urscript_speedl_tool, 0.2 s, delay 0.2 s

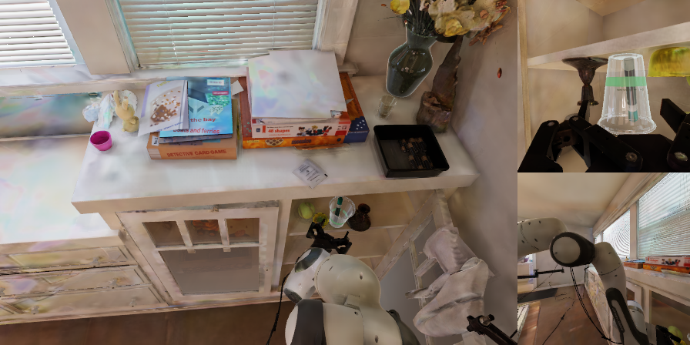R 285 1065 560, 52 28 80, -84 0 55, 89. Camera 1135, 1 80 60, 100 -1 0

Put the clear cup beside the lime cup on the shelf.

speedl(in_tool([-0.008, -0.014, -0.025, 0.00, 0.00, 0.00]), a=5)
rq_move(1)
